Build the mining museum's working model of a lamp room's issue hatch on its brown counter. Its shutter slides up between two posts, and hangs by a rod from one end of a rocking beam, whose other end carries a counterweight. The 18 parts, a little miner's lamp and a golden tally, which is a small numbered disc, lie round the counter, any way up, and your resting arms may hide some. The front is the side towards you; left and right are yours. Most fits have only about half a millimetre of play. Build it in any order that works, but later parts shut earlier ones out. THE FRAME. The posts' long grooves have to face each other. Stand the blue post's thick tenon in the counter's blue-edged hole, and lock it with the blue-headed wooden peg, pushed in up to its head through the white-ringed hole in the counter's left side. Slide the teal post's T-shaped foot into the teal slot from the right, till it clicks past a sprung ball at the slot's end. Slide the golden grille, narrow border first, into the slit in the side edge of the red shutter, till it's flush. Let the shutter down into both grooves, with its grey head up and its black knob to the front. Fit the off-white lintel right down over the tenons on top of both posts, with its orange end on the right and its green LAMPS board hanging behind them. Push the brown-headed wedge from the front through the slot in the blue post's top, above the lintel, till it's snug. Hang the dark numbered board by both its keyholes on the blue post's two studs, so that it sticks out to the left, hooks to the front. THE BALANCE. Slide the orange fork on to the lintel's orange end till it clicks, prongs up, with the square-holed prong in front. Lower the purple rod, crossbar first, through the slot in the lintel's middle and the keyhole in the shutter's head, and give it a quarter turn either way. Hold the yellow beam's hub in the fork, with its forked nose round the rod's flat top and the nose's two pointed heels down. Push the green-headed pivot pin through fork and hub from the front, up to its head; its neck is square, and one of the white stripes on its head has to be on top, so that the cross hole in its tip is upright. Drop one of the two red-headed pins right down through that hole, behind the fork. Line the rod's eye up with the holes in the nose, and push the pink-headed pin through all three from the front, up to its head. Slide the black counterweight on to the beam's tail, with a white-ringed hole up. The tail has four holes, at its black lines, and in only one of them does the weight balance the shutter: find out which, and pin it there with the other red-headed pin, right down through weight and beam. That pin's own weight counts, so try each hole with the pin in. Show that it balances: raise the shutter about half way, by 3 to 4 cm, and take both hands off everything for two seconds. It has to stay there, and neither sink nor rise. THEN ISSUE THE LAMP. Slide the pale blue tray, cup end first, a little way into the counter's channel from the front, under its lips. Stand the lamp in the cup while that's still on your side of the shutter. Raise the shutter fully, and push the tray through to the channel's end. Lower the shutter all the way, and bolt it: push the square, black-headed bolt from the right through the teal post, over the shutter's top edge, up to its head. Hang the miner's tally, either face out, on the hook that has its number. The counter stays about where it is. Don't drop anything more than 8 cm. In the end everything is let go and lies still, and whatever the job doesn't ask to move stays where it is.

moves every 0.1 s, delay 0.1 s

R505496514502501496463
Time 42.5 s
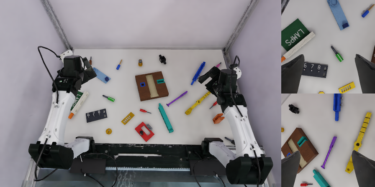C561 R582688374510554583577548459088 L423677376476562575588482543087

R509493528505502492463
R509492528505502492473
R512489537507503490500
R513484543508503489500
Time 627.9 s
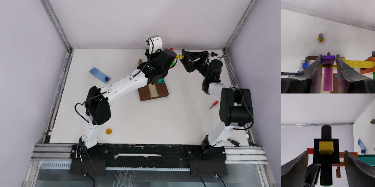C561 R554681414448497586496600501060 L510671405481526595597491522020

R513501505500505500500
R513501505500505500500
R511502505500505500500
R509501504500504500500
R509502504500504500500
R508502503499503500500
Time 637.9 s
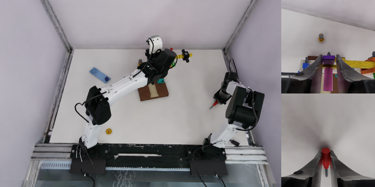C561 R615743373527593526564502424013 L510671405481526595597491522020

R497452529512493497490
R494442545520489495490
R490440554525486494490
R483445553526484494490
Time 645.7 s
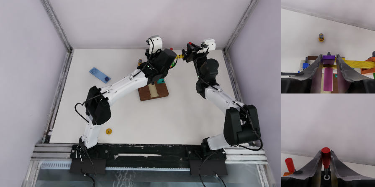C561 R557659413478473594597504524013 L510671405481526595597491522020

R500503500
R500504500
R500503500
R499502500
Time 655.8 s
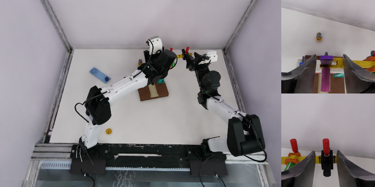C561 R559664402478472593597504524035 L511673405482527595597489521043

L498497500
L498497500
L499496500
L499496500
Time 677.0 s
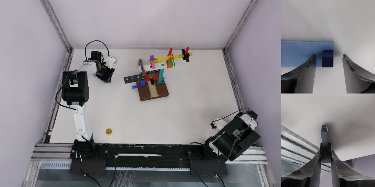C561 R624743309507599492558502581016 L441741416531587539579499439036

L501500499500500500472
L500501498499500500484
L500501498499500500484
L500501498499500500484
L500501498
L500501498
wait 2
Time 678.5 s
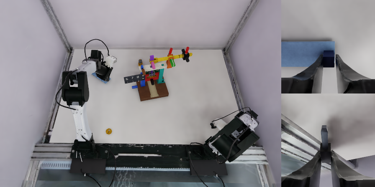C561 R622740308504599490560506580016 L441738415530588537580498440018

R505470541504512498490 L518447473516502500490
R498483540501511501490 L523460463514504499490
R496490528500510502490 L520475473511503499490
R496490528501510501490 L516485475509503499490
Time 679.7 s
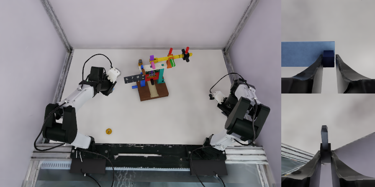C561 R620730342505600492572502570016 L453720382536577553574511434018

R484496525502509501490 L520497484508505498490
R482496531502508501490 L525502475506508498490
R479497536502507501490 L528502470506509498490
R475498536501508500490 L531500470505509497490
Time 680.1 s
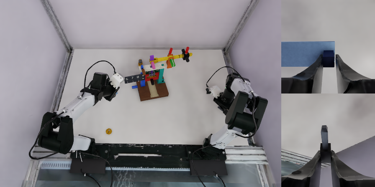C561 R615731351504600491576502565016 L459720373541574553569512429018

R471499535501509500490 L534500471504509497490
R468500535501509500490 L536500471503509497490
R476499526501508500490 L527501479503506497490
R475500525501508500490 L527501479502506497490
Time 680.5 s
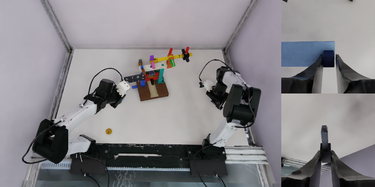C561 R607732360505599491578502563016 L468720365548573549562512423018

R472501525501508500490 L529500479501507497490
R467502529501508500490 L536499474501510497490
R471501524501507500490 L529499478501508498490
R470502523502506500490 L528499478500508498490
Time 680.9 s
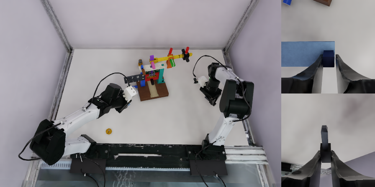C561 R599734367505599491580502560016 L478720357553573544555510417018

R470503523502505500490 L529499478499508499490
R467505528503504500490 L535498473498510500490
R472504524503503501490 L529498479498508500490
R478506518502502501490 L531496483497508501490
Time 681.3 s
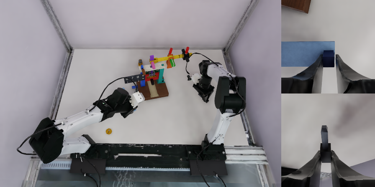C561 R591737373505599491581501558016 L486721349557574536545508411018

R485508513502503501490 L534496485496507501490
R487511514503503500490 L542496480495509502490
R489509513503502500490 L534497483497508502490
R491507511503502500490 L533500486496506503490
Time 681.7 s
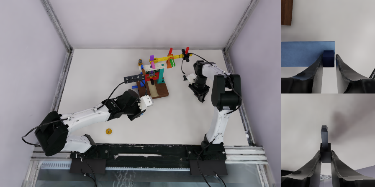C561 R587741375505599489582502558016 L498720343558577525535504406018

R493505509 L535502490496505504490
R496506506502502500490 L543504490495506506490
R496505505 L535504491496505504490
R496505504 L532505492497504503490
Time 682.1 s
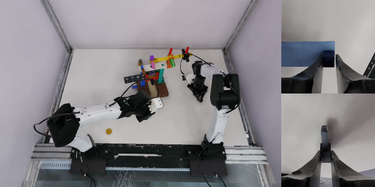C561 R586742376505599490582501557016 L508721340556581518530501405018

R497503503 L530506494498504503490
R497502502 L537508494498505503490
R497502502 L542509493498505503490
R497501502 L538513493498505503490
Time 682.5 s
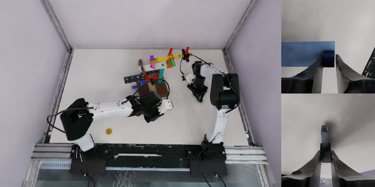C561 R586743376505599490582501557016 L519724339553584513525499403018

R497501501 L532514494498505503490
R497501501 L525514495498504503490
R498500501 L520512495498504503490
L517508494499504502490
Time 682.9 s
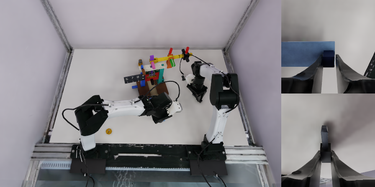C561 R585743376505599490582501557016 L526728339550586509523498403018

L511506497499503501490
L505506498
L502506501
L501507503499501500490
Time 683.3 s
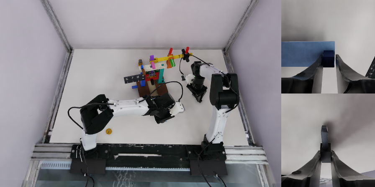C561 R585743376505599490583501556016 L529730339549587508522497402018

L500508505
L500508505
L501506504
L502504503
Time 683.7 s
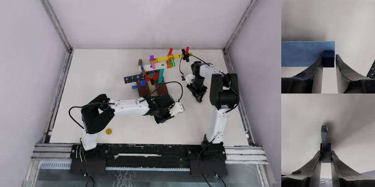C561 R585743376505599490583501556016 L528731339548588508522497403018

L503504501
L504504499
L504504499
L504503500
L503503500
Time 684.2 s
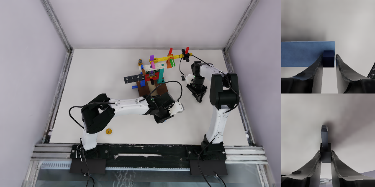C561 R585743376505599490583501556016 L528732340548588508523496403018

L503502500
hold
hold
L499501500
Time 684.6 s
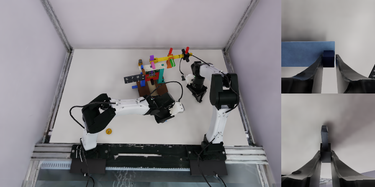C561 R585743376505599490583501556016 L529732340549587507520496402018

L498502500
L497502499
L497502499
L498502499
L498502499
L498501499
L498501499
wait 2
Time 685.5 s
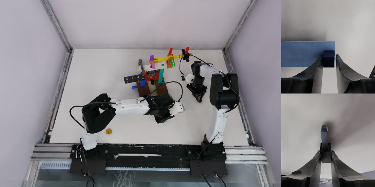C561 R585743376505599490583501556016 L529732340549587507520496402018

hold
hold
R500500500500500500523
R500500500500500500523
R500500500500500500521
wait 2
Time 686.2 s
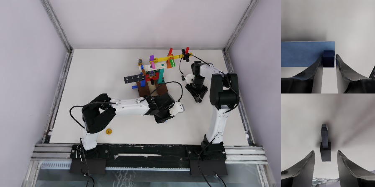C561 R585743376505599490583501556037 L529732340549587507520496402018

hold
L499500502
L498500504
L498500506
L497500508500499501490
L498500506
L500500503
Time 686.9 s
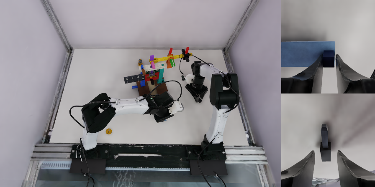C561 R585743376505599490583501556037 L528732342548587507522496403018

L502500502
L502499502
L503499502
L503497502
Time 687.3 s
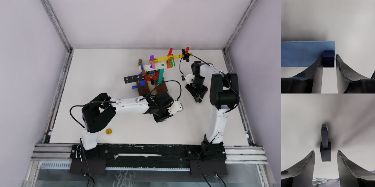C561 R585743376505599490583501556037 L527733341547588507522496402018

L504495502
L504495502
L503497502
L501498501
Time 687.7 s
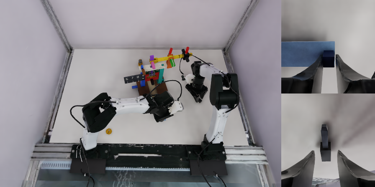C561 R585743376505599490583501556037 L528732342548587507521496402018

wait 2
L500500501
L499500503
L499500504
L499500504
L500500504
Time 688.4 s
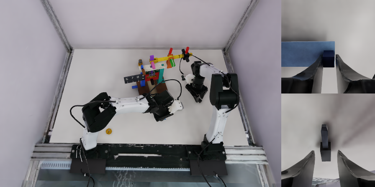C561 R585743376505599490583501556037 L528732343548587508521497402018

L500501503
L500503503
L499504503
L499505503
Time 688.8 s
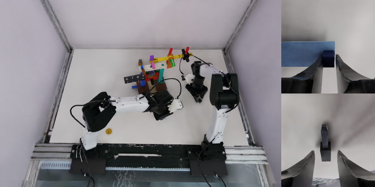C561 R585743376505599490583501556037 L528732344548587507521497402018

L499505504
L499504505
L499504507
L499503508501499500490
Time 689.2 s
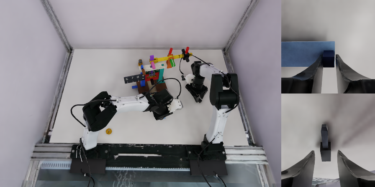C561 R585743376505599490583501556037 L528733345548587507520496402018

L498503509
L498503508
L498502509
L498502510
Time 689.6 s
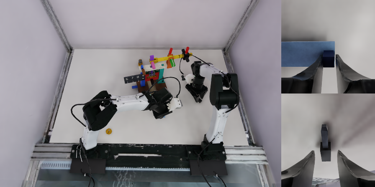C561 R585743376505599490583501556037 L527733347548587507520497402018

L498502510501499500490
L498502510
L498502509
L497502510501500501490
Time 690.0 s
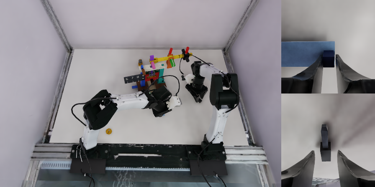C561 R585743376505599490583501556037 L527733350549587508521497402018

L497502510
L497502510
L497502510
L497502510
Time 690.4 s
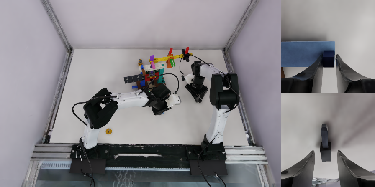C561 R585743376505599490583501556037 L526734353548587509521498402018

L497501509501500501490
L498501508
L497501508
L498501506
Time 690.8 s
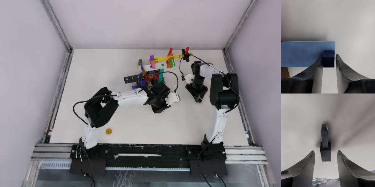C561 R585743376505599490583501556037 L526734355548587509521498402018

L498501505
L498502505
L498502505
L498501505
L498501505
L498502505
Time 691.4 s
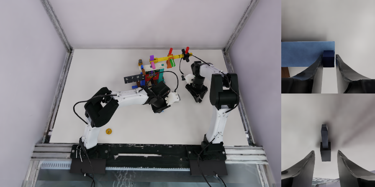C561 R585743376505599490583501556037 L526734356548587508521498402018

L498501505
L499501505
L499501504
L499501504
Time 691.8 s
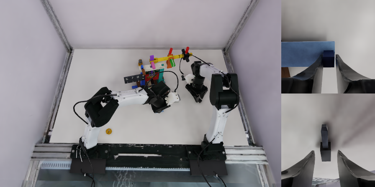C561 R585743376505599490583501556037 L525734356548587508520498402018

L499501504
L499501504
hold
L502500495
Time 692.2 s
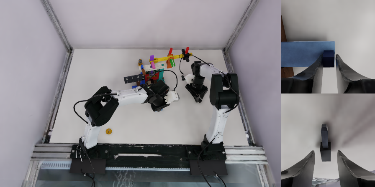C561 R585743376505599490583501556037 L525734359548587510520500402018

L502499493
L501499494
L501499494
L501499492
L501499491
L502499489
L502500489
L501500489
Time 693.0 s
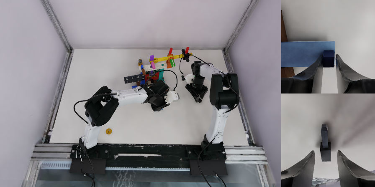C561 R585743376505599490583501556037 L525734358548587510521500402018

L501500491
L500499491
L500499491
L500499491
L500500491
L500499492
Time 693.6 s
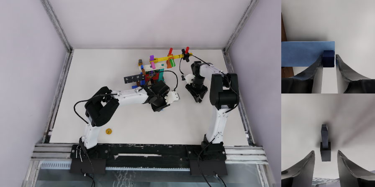C561 R585743376505599490583501556037 L525734358548587511521500402018

L500499492
L500499492
L500499492
L500499493
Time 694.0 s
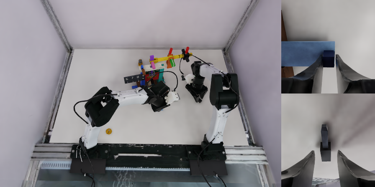C561 R585743376505599490583501556037 L525734358548587512522502402018

L499499493
L499499493
L500499493498501500524
L500499493498501500524
L499499493498501500521
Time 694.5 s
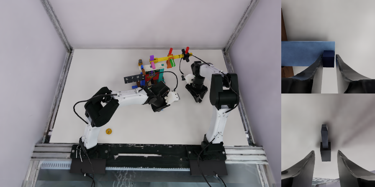C561 R585743376505599490583501556037 L525735356547588511523500403039

L500498501
L499498507
L499499507
L499499507
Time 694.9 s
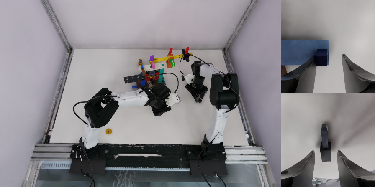C561 R585743376505599490583501556037 L525734354547588510522499403041

L500499506
L501499505
L501499505
L501499504
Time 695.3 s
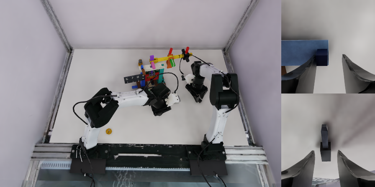C561 R585743376505599490583501556037 L525734354547588509521498402041

L501499504
L501499504
L501499504
L501499503
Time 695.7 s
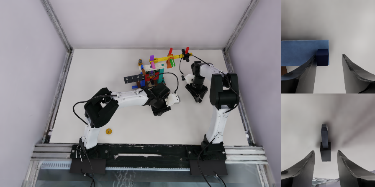C561 R585743376505599490583501556037 L525734355548588509520499402041

L501500503
L501500502
hold
hold
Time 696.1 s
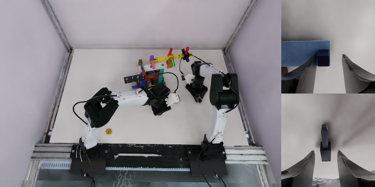C561 R585743376505599490583501556037 L526734355548587509520499402041

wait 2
L494493499499500502500
L489486498497500503500
L484471504498498499500
L481454511500497495500
L473453515502494492500
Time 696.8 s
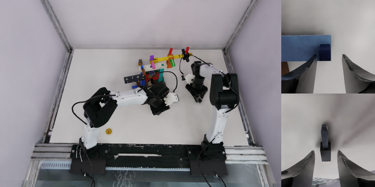C561 R585743376505599490583501556037 L522732356546588509522499403041

L466462513501493492500
L459478507498493493500
L469496499496496497500
L470501497496496497500
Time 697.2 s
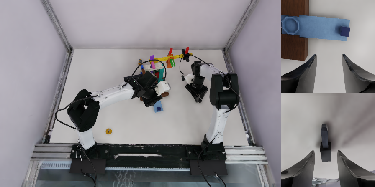C561 R585743376505599490583501556037 L512718363552583519533501405041

L470499497497495496500
L463496497498494494500
L473493499498495494500
L473492501500494492509
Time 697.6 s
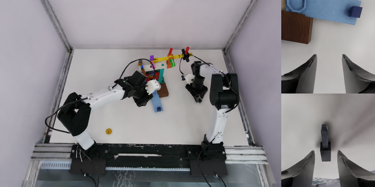C561 R585743376505599490583501556037 L498717364553582523542499409041

L472495498500494492509
L464500493499493492507
L460497497500491490500
L461495504501490489500
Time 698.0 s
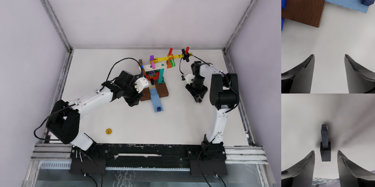C561 R585743376505599490583501556037 L488716365554579529549498413050

L466497504501491488500
L470496511502491488500
L472496516502492488500
L475494521503492488500
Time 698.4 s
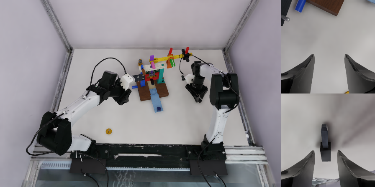C561 R585743376505599490583501556037 L474713368556572540562496421050

L479493526503493489500
L482493528504495490500
L485492532504496490500
L492495525502499492500
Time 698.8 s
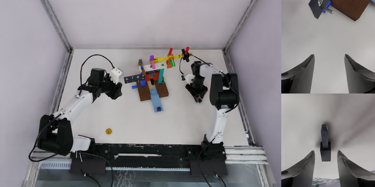C561 R585743376505599490583501556037 L463711378556565552572494431050

L494493530502500492500
L494488535504501492500
L491486542506500492500
L494490533505501493500
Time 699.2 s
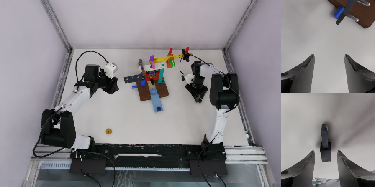C561 R585743376505599490583501556037 L458709387556561556575491434050

L493492533504501494500
L493492535504502494500
L490491543505502493500
L492493533505502494500
